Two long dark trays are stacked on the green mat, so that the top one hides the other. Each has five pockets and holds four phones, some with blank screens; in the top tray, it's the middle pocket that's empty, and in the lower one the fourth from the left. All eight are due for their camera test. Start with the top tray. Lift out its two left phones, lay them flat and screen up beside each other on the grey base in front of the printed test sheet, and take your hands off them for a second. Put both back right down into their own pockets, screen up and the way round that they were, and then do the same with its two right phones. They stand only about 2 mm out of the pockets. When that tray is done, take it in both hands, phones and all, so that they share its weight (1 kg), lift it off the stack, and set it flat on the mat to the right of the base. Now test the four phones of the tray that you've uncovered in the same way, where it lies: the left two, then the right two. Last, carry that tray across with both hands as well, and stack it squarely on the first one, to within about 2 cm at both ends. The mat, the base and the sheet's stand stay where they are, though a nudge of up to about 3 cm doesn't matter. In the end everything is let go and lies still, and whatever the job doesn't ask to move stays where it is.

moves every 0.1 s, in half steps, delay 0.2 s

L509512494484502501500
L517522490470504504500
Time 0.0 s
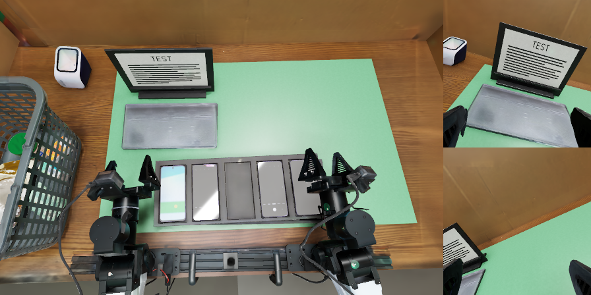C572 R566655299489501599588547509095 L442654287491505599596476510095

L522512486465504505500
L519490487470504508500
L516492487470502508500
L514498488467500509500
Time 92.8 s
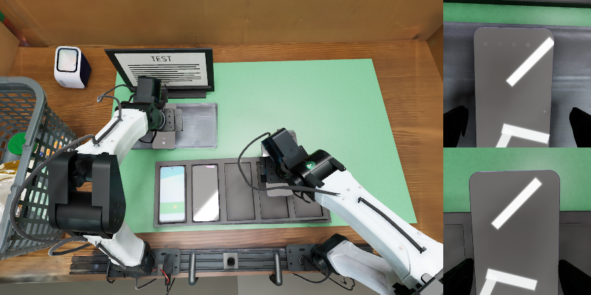C572 R547678289497596528600502506076 L452687332500593537600499503093

R581488459507502500490 L500512497
R556486473509500501490 L500504500
R546498476507498500490
R543508477
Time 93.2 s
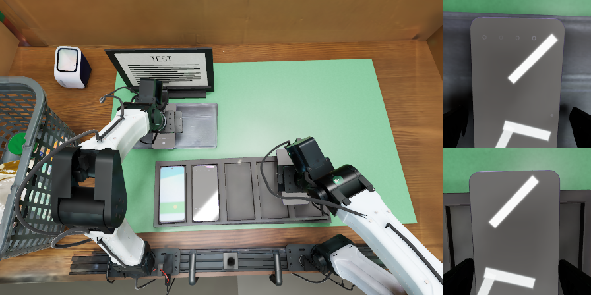C572 R557678284497596529600502505076 L451689331498594535600500504093

R547514475
R539508479506498499490
R532506483506498499490
R525504489
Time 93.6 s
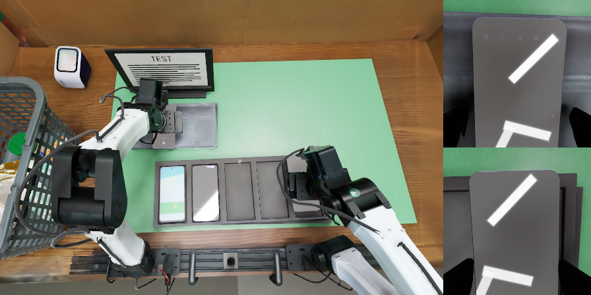C572 R564680280496596529600502505076 L451689331498594535600501504093

R517506493
R510508497
R506510499507502500490
R505510503507504500490
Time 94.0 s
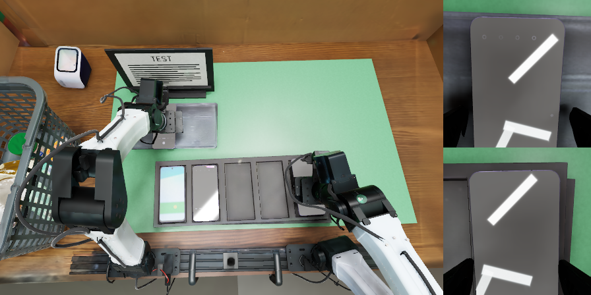C572 R567682277497596529600502507076 L451689331498594535600501504093

R505510503507504500490
R505506503507504500490
R506500502504504501490
R505496503506504499490 L500498503
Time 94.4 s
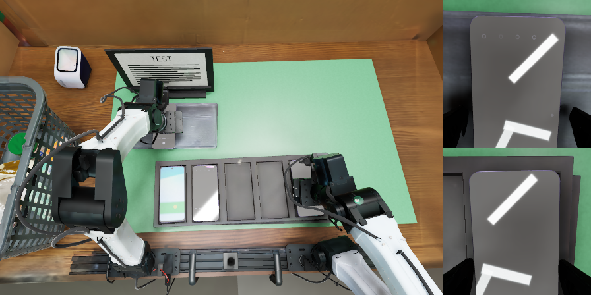C572 R567685277496596529600502507076 L451690331498594535600501504093

R507494505507504500490 L499498504
R507494505507504500490 L500498503
R505494503507504500490 L500498503
R505494503504504501490 L500498503
R505496503
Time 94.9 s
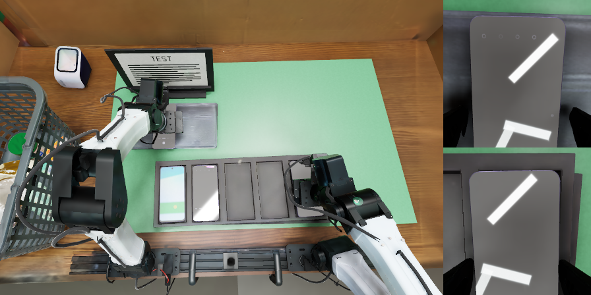C572 R567685277496595530600502507076 L451690331498594535600501504093

R503498502
hold
hold
hold
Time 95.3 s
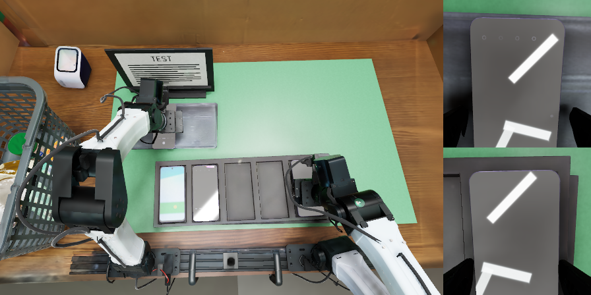C572 R568685277496595531600502506076 L451689331498594535600501504093

hold
R499506502
R499512502
R501514498
R502512494
R502508497
R501506498
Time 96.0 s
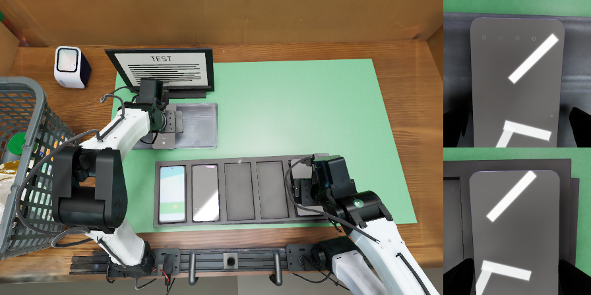C572 R568686278496595532600502506076 L451689331498594535600501504093

R501504498
R500504497
R500504497
R500504497
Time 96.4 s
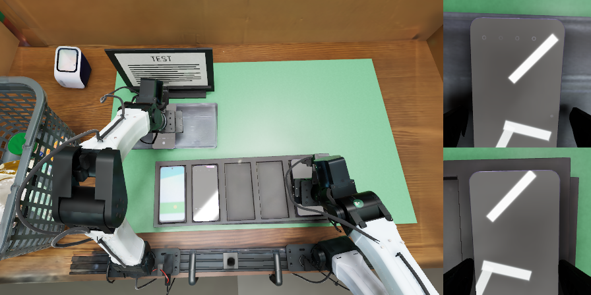C572 R568686278496595532600503506076 L451689331498594535600501504093

R500504497
hold
hold
hold
hold
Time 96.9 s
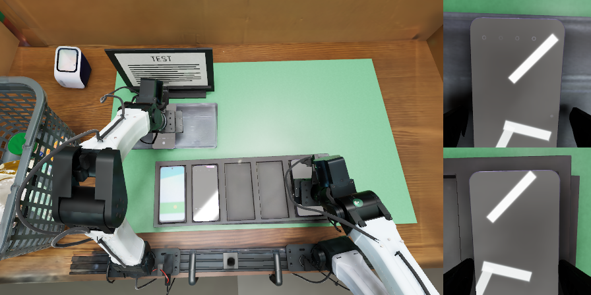C572 R568687278496595531600502506076 L451689331498594535600501504093

R498504499
R498506499500502500490
R500508500
R499506502
R499508502
R499508502
R499508502
